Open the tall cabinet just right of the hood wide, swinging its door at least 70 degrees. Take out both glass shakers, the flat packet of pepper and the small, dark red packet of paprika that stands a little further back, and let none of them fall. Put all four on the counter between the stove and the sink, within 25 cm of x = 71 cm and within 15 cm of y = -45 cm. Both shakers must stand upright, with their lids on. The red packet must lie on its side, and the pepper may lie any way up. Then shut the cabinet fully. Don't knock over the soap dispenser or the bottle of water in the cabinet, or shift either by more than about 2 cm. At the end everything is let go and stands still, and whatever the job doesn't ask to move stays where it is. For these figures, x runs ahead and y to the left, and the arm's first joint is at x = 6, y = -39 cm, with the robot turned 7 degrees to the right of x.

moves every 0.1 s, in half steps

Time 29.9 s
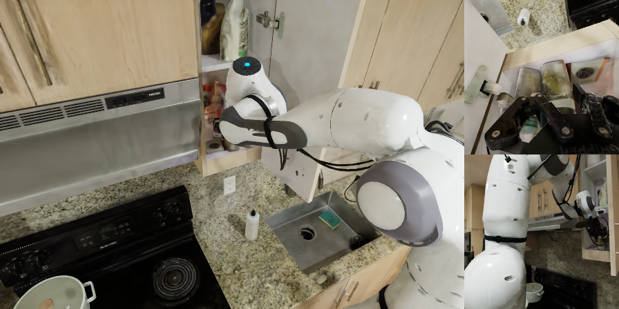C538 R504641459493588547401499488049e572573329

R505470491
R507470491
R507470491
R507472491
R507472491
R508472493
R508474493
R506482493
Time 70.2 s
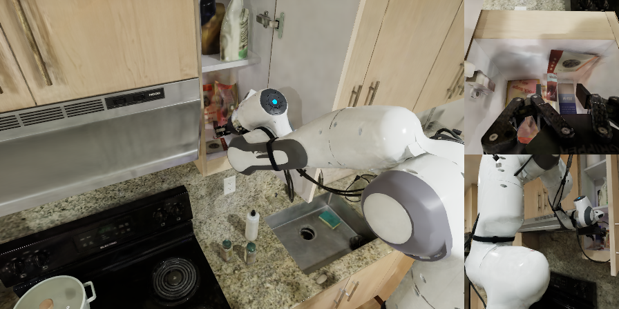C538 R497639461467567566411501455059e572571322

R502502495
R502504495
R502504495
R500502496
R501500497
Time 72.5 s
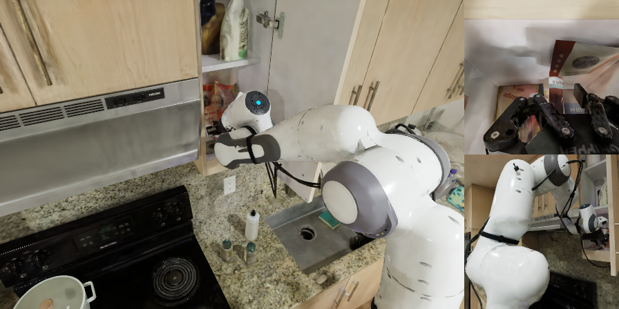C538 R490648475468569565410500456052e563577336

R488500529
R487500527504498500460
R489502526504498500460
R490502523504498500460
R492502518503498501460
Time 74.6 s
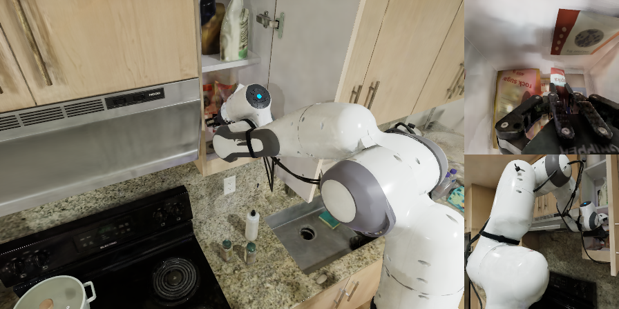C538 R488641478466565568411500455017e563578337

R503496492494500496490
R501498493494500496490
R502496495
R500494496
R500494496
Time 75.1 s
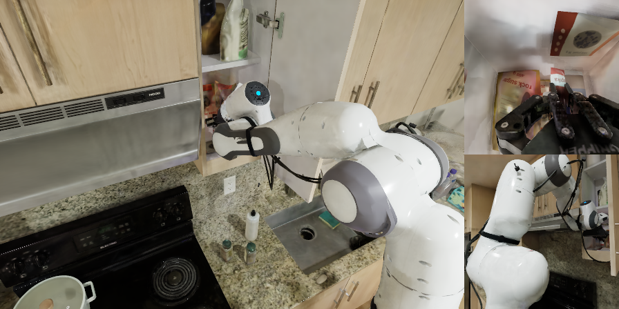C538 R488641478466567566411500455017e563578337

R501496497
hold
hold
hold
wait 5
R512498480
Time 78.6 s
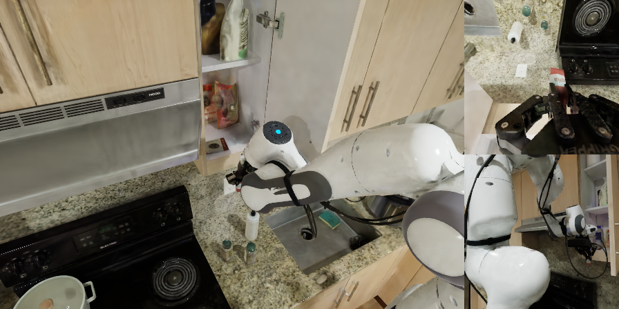C538 R509668430478586545412502453017e580568311

R497578471488498496490
R497580471487498494490
R498590468486496493490
R497574475489496494490
R497578475489494494490
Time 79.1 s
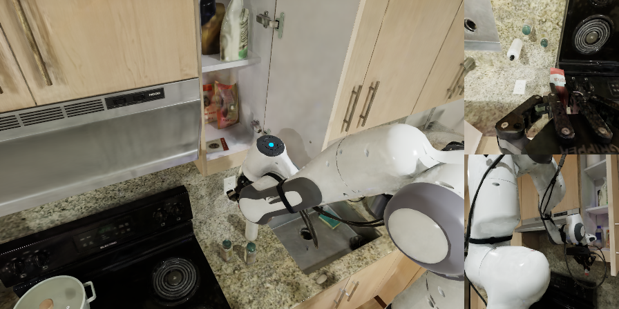C538 R510683424483591537412503452017e576569315

R499582477488492492490
R501592476486490491490
R498576479488492492490
R499580481486492493490
R499584481486490491490
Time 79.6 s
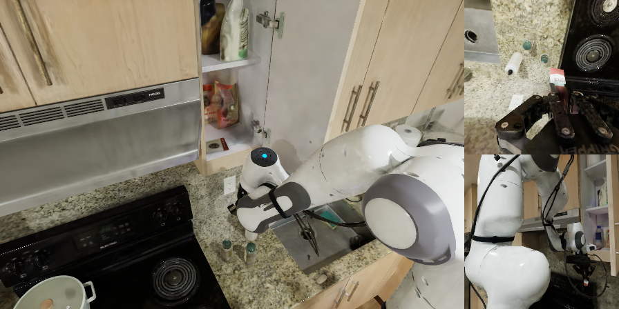C538 R512697420488595530415506448017e572571322

R500592483485488489490
R497576488486490491490
R494580491485488489490
R495582493485486489490
R497592493483486485490
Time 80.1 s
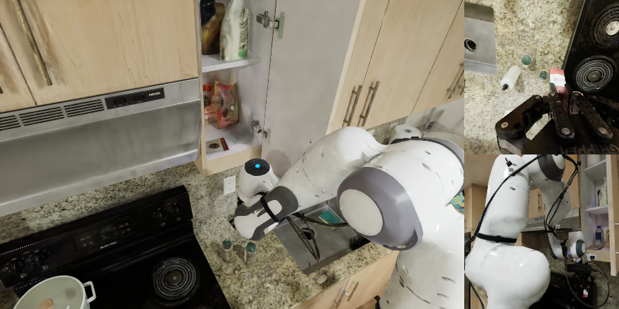C538 R515713416495598520420508440017e565574330

R494578496487488488490
R495582498487488488490
R497586499486484486490
R501594497483482483490
R497580499486486486490
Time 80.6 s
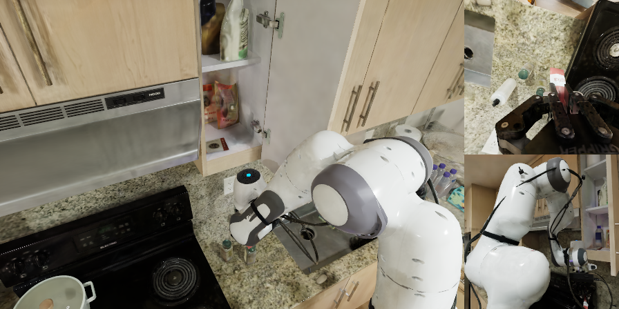C538 R517728414504599510426510433017e559580339

R498584501486486486490
R497588499485484484490
R500596496483482483490
R496580500486484486490
R496586500486484486490
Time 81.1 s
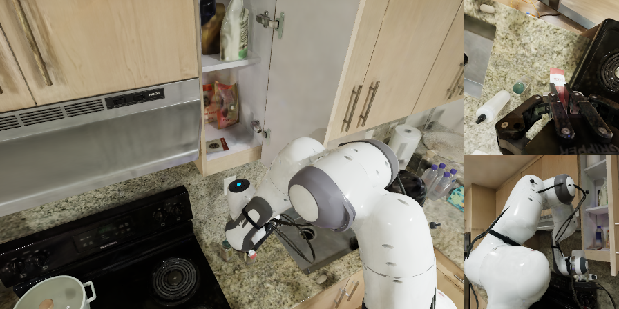C538 R520742412513599502434510426017e552589348

R497590499485484484490
R500598496484482483490
R497584497486486486490
R497588497486486486490
R497592497485484484490
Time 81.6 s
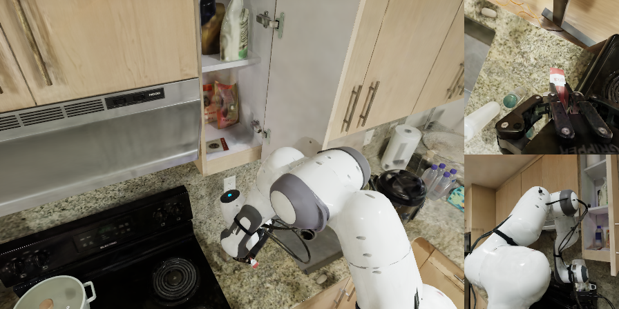C538 R522756410524597495442510419017e545599355

R500600496483482483490
R497584497486486486490
R497590497486486486490
R497594497485484484490
R500600496483482483490
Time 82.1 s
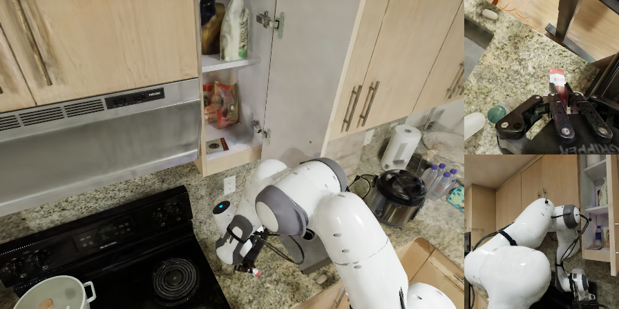C538 R525771408535593489451508413017e539612361

R497586497487486488490
R497592497487486488490
R499596496486486486490
R500604494483484483490
R496588495486488486490
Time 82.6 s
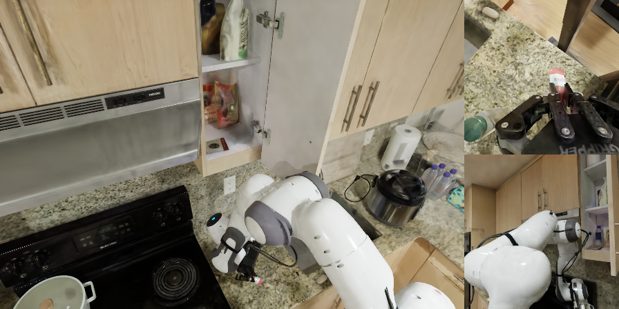C538 R527785406546588484459505409017e534627364

R493596494487488488490
R493600494487488488490
R496606495487486488490
R492584497489490494490
R490582497492494497490
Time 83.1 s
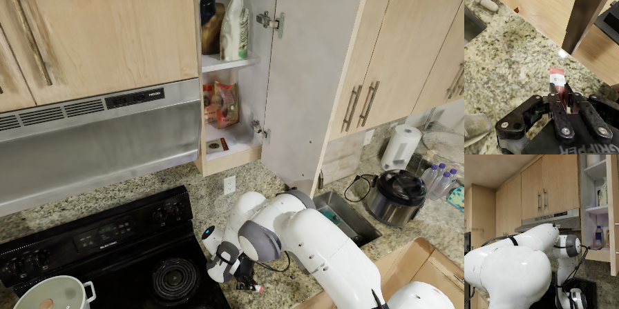C538 R529799405554582482466502406017e531644365

R489576500496496500490
R487570501
R487558499
R488552498
R488546496
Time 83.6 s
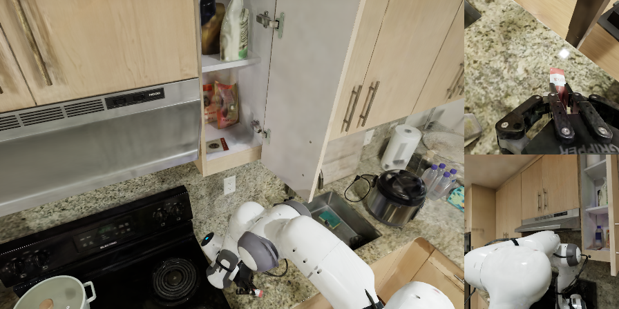C538 R529808405555582483468502405017e531653365

R488542496
R488540496
R488536496
R489536494
R489534494
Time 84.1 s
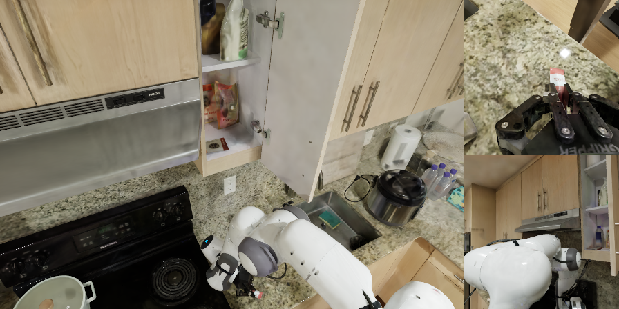C538 R529813406555582483468502405017e531658365

R489532494
R488526492
R490522491
R490518491
R490516491
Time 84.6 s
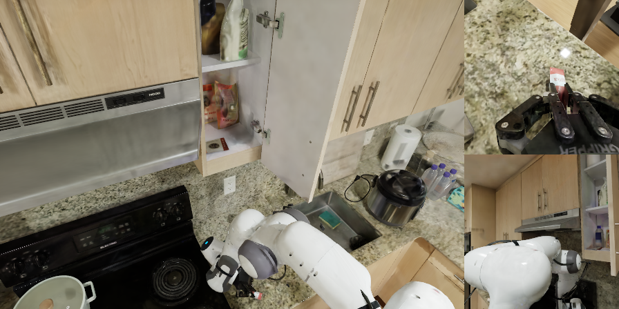C538 R529815406555582483468502405017e531661365

R490514491494502502533
R490514491494502502533
R490514491496502501533
R490512491497502503525
R495508493497504503516
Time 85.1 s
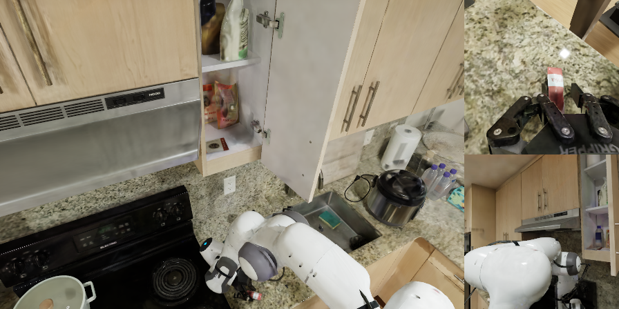C538 R528816405555581483469501405047e531663365

R497504497497504503507
hold
hold
hold
R500498496
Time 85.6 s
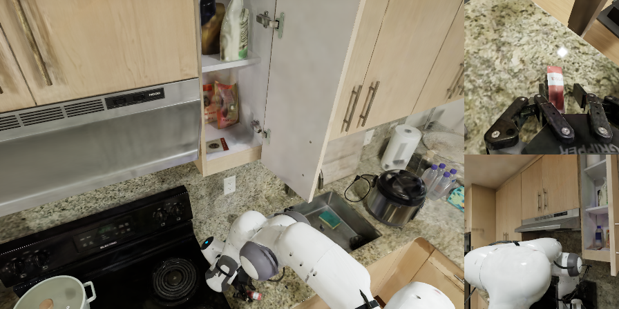C538 R527817405554582481467500406050e532663365

R500498496
R500498496
R501496497
R502496499
R502496499
R502496499
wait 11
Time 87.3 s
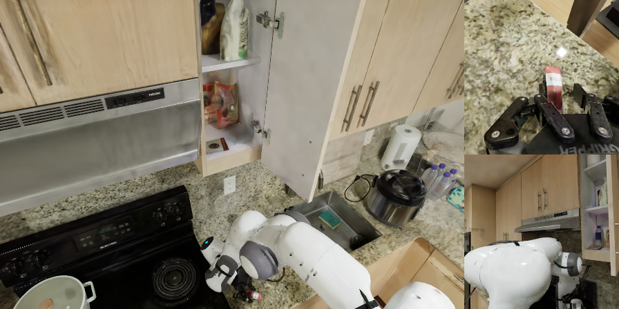C538 R527816405554582480467499406050e532663365

hold
hold
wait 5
R493480503
R487456505
R478412509501496502500
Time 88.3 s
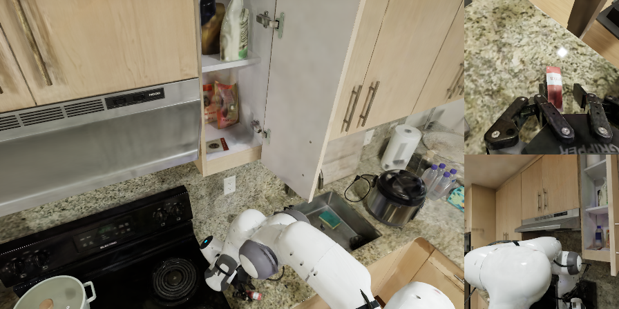C538 R526814405554582481467500405050e532659365

R473374509502492506500
R479344506502484510495
R489326504502476516495
R499320503502470521492
R508320499503466525500
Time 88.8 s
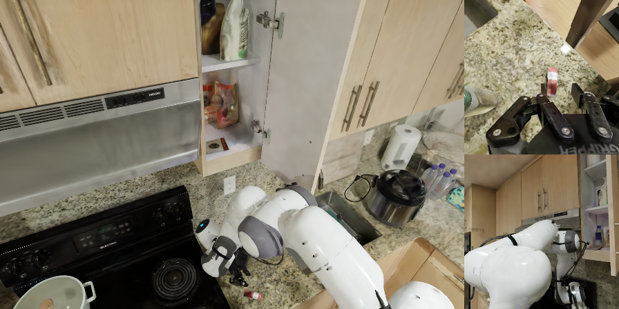C538 R521791409550585486475499403045e531638364

R510320494504464526492
R510322494504464526500
R508322493502464527493
R505324496503464529500
R499324498503464529493
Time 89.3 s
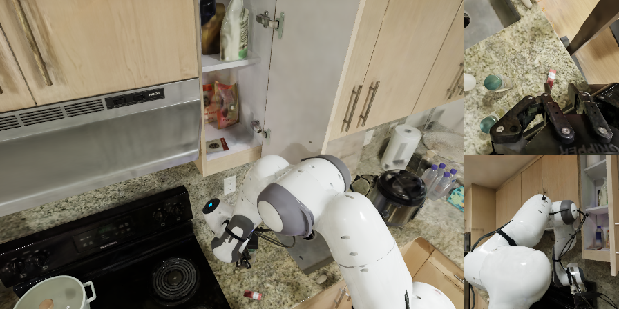C538 R521760410539592497494499400034e540606357

R498326501505464528500
R493326505507464529493
R489326511509464529500
R485328517512464530494
R481328523514466531500
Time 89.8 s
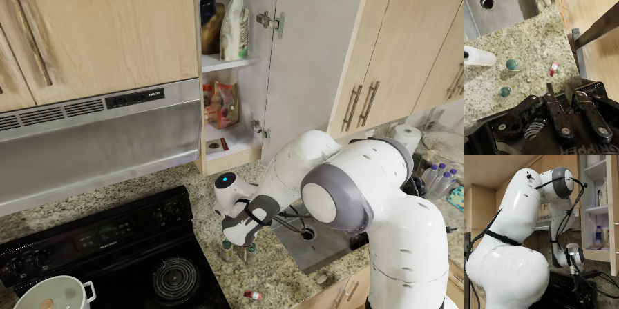C538 R520730412524597506513503401026e556583343

R474330527517468532493
R470332533519470531500
R464334540522470532493
R460338544524472533500
R454340553529472534492
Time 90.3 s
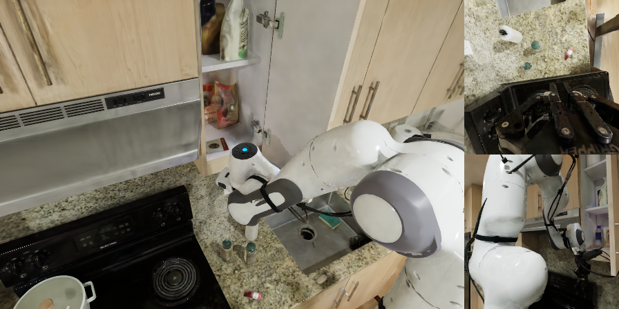C538 R513697419501598519529518406015e570572324

R452344558530474533500
R452346562532476532493
R451346565532476532500
R449346568534476532493
R451344571534476532500
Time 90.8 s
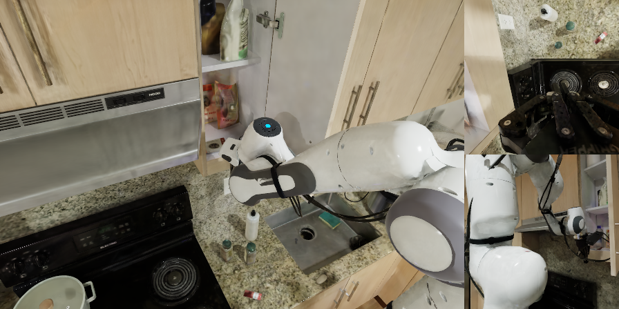C538 R505673427479592533534539414007e576569313

R448348585526478528493
R442354598520478524500
R447384605510480513500
R452418601500484504500
R458448594493486499500
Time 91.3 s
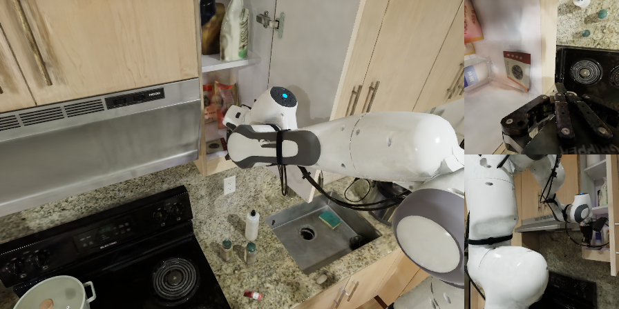C538 R499649438462584539536552423000e578568312

R460466589492490497500
R464476581492490497499
R468484565495492498499
R474486558495494498499
R478488554497494497499
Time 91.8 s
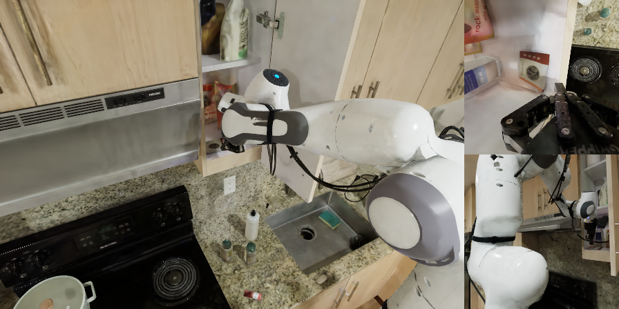C538 R495645446462586533539547421000e573570321

R481486551497494497499
R482486552497494497499
R484488552497494497499
R484488552497496497499
R486490551497496497499
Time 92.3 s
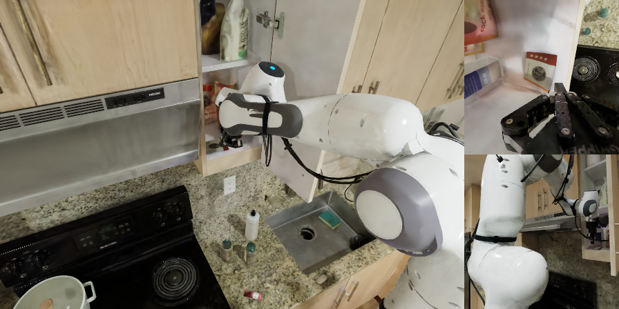C538 R494644450463588530541544420000e571572325

R487492544
R490492540
R493494535
R496494532
R495492530
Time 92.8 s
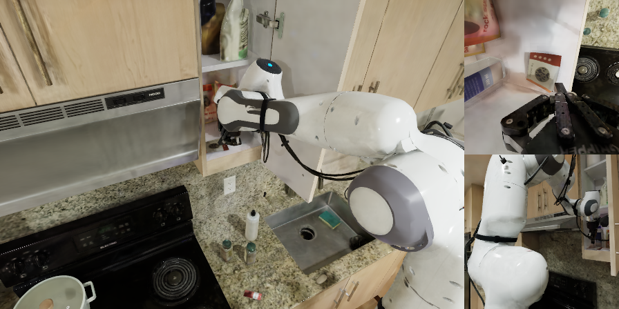C538 R493644452463589528542543420000e569573328

R497492529
R496492527
R494492522
R492494512
R493494503
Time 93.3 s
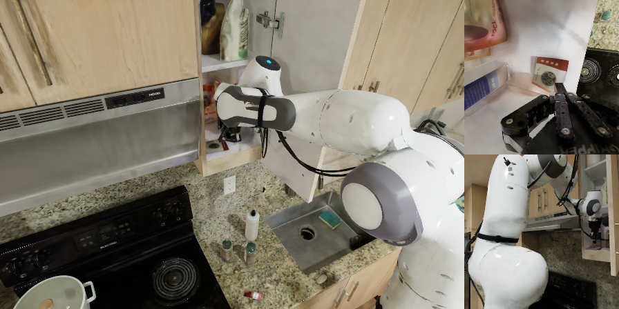C538 R493643456463589528543543420000e568574330

R495496498
R500498496
R502498495
R505500496
R504500494
R502500495
R502500495
R502500495
R502500495
R502500495
R493504514503502501499
R483508533506502504499
R470514559509504507499
R457520586512506508499
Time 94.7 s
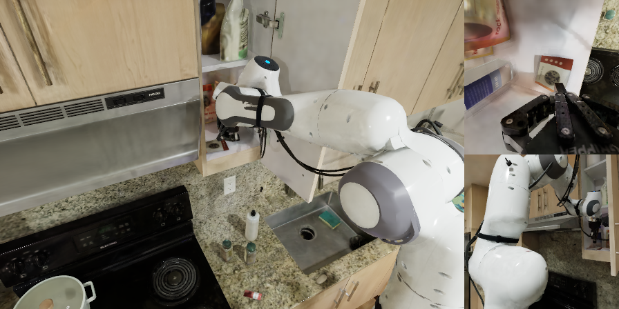C538 R491643458462588530542545421000e567575332

R451524597514506509499
R448528603512506508499
R448530601509504507499
R456530584507504506499
R465530568507502506499
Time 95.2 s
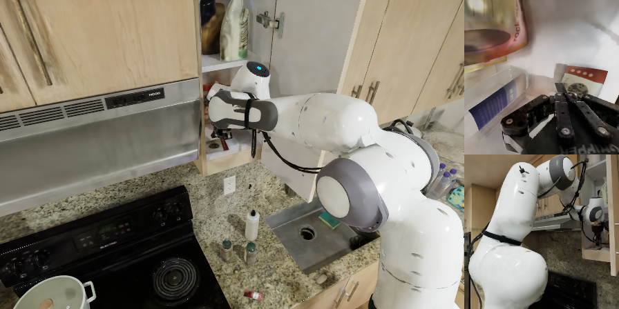C538 R486648469461586534540549422000e562580341

R473530550506502504499
R478530537506502504499
R485524521506500504499
R488520513506500504499
R496514501506500504499
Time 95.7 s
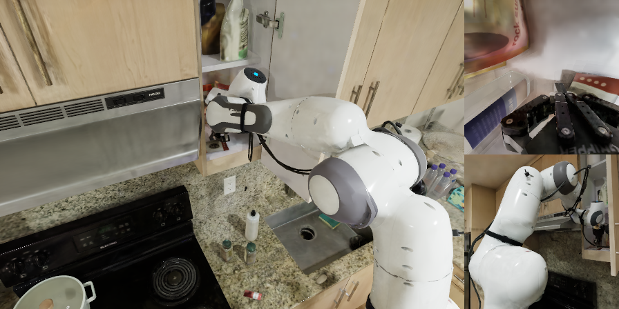C538 R484653473461585534539549422000e560583344

R503510490
R508508482
R512504471
R512498476
R511496474
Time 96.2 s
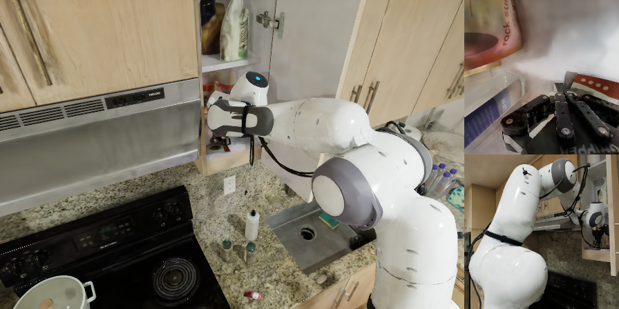C538 R485655471460585535538550422000e561581343

R512496476
R512500476
R512500476
R511502478
R511500478
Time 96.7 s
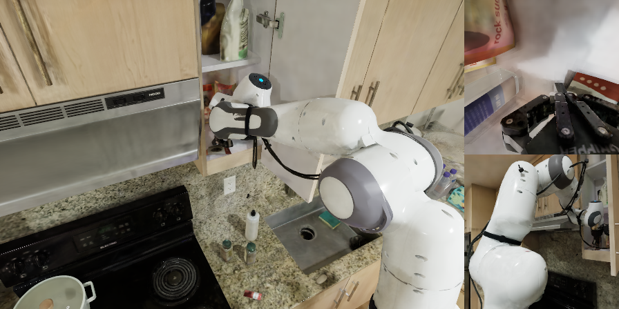C538 R487654467460585535538550422000e563579339

R510500481
R506500487
R503500492
R503500497
hold
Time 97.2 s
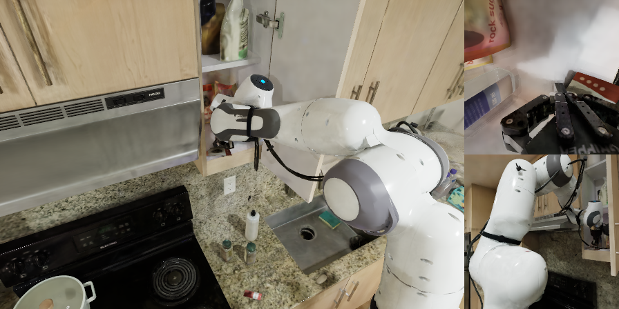C538 R488654465460585535538550422000e564578338

hold
hold
hold
hold
hold
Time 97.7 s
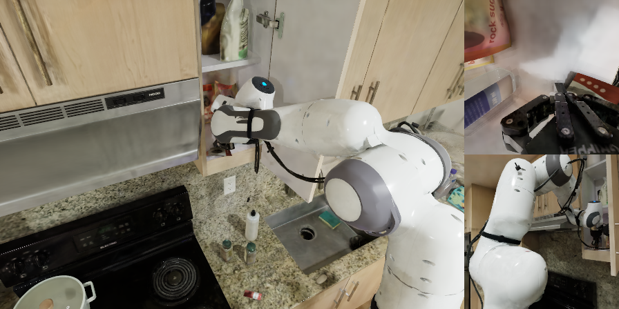C538 R488655465459584537538552423000e564577337

hold
hold
hold
R499488503493506499514
R499474503488510496500
R501468497480516493528
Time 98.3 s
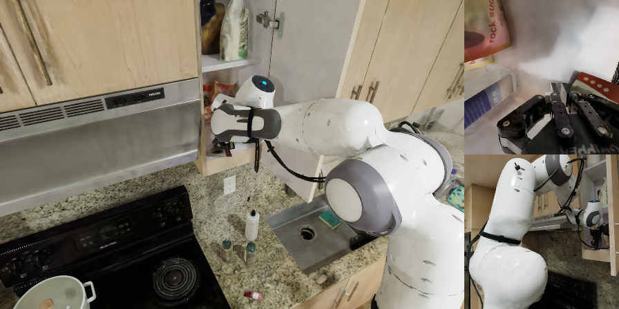C538 R488654464459584536537551422011e564577337

R506466493476522488519
R514476486473526487540
R520486479473528485540
R520498479474528484540
R520502479474526484540
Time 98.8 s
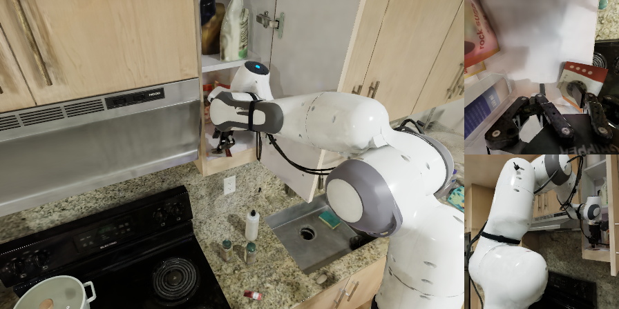C538 R489650459467591526527536411053e565577336

R519504484476526484539
R518506486477524486530
R518506491479524485521
R517508493479524485512
R514520499483522483500
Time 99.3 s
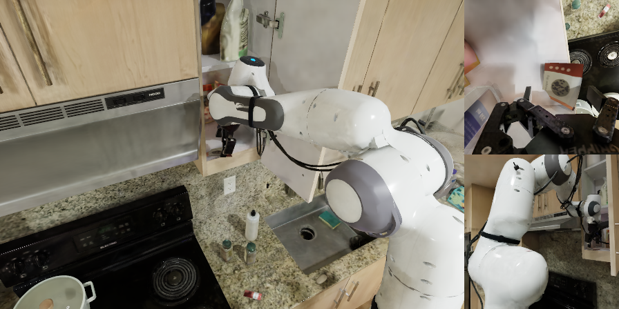C538 R492651453473595516518522404087e564577336

R511530506485520484500
R507540512490514487500
R505544517496510489500
R506540519497508488500
R504534520500508489500
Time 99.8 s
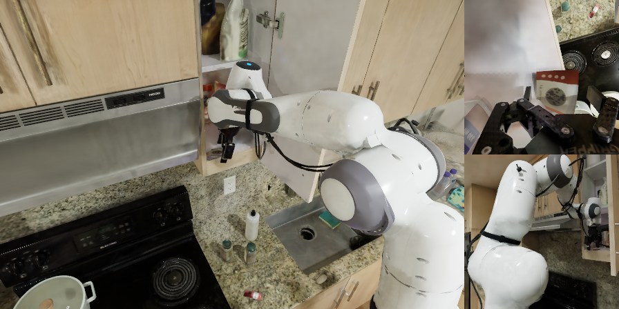C538 R493657452476596512514515402087e563579338

R504522516501506491491
R504512511503506492491
R505504507503506492484
R505500502503506492492
R507502501503506492460
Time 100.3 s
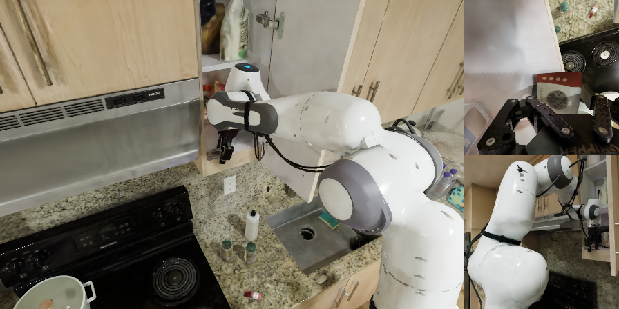C538 R492658452477597511514515402069e563579339

R510502503503506492460
R510502504503506492460
R512502504503506492460
R512504504503506492460
R512504504503506492460
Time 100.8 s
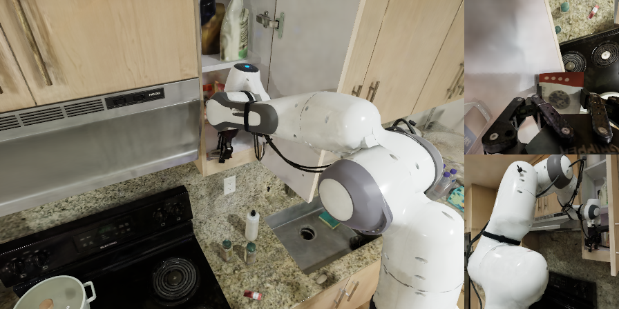C538 R492658452477597512514515402057e562579339

R510504503501506493460
R507504501500504496490
R505504502
R504504500
R503502501
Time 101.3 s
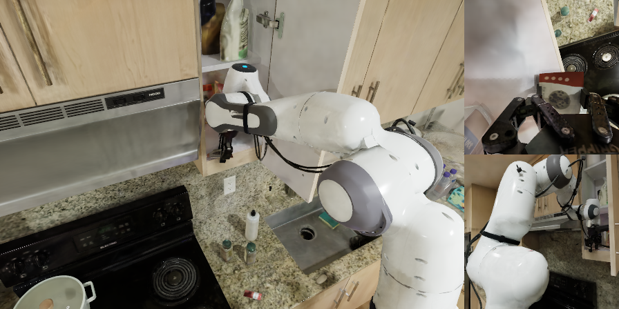C538 R493658452480597513512516402057e562579338

R502492495
R502482488
R502472484
R502464478
R501466480
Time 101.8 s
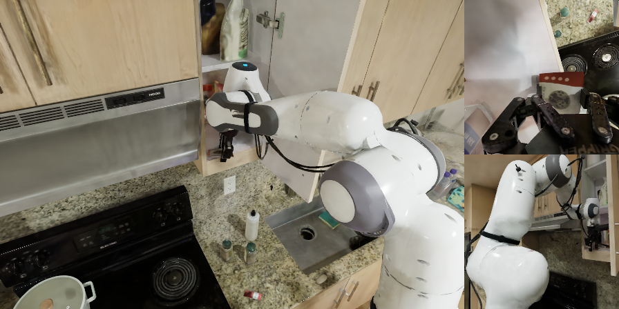C538 R494656451480597514512517402057e563578337

R500474483
R501482487
R500488489
R499490492
R499490492
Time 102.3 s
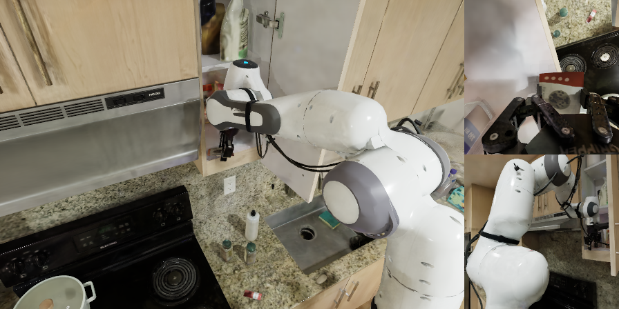C538 R494655450480597514512516402057e563577336

R497490493
R496490495
R497494497
R496496501
R497500503
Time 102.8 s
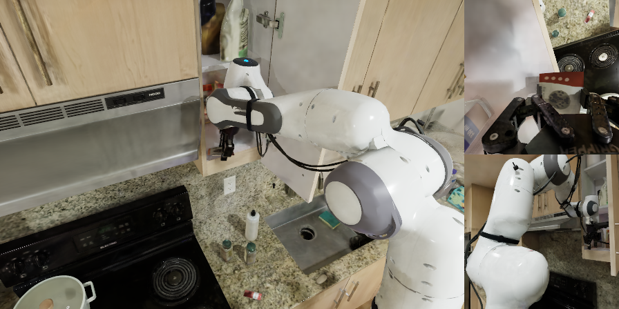C538 R494653449480597513512516402057e564577335

R497500503
R497500503
R497500503
R497500503
R497500503
R497500503
R497502503
R497502503
R497502503
R499502503
R511496485500510500490
R524490462500518500490
R538490438499524498490
R551490413499528498490
R561492394500530496490
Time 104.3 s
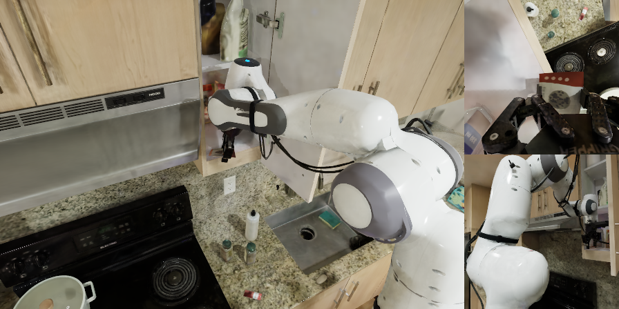C538 R496652446481597513502514401057e565575333

R552494408503522497490
R545516409503518497490
R540538411502516495490
R537558410502516495490
R530552425504512494490
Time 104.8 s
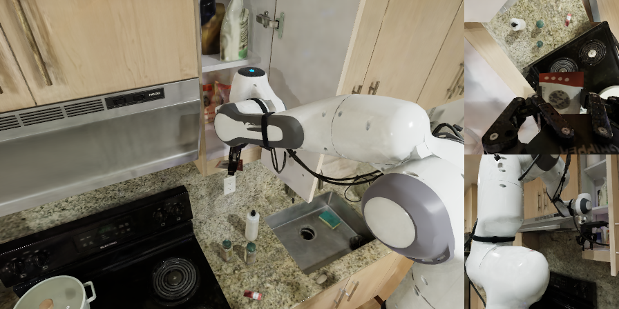C538 R503656430487598512488510401057e572571321

R529556426504510494490
R530558423504508494490
R532564418504510494490
R528552431505508496490
R528556431505508496490
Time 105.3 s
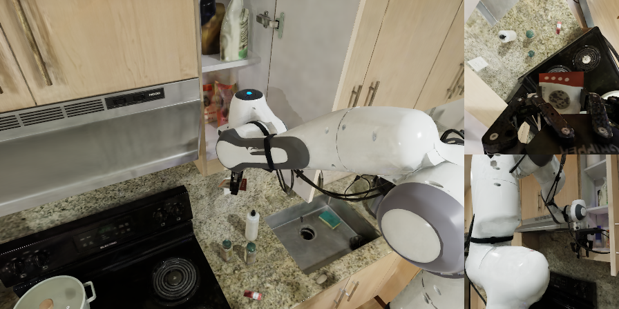C538 R506666419492599510482509402057e574569316

R528560431505510496490
R531570427502510495490
R527558438503508497490
R527564444503510497490
R527570448506512498490
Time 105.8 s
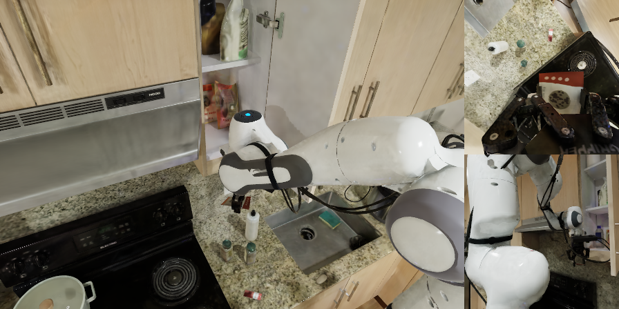C538 R509676411496600508476507403057e575569314

R531582449506514498490
R527570455504512499490
R526574464504514499490
R525580475504516500490
R524594484504518500490
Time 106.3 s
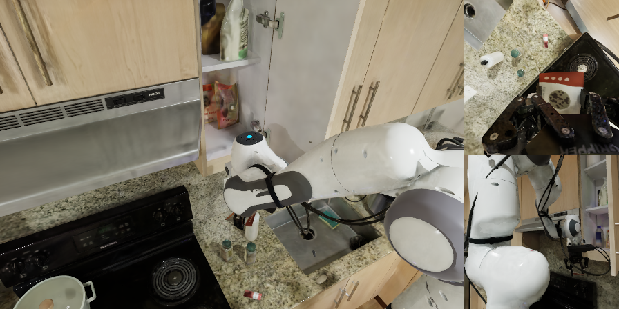C538 R512689405499600507467507406057e575569314

R521584487504514500490
R523588497503514501490
R523588508503518503490
R526596516503520503490
R522582513503516503490
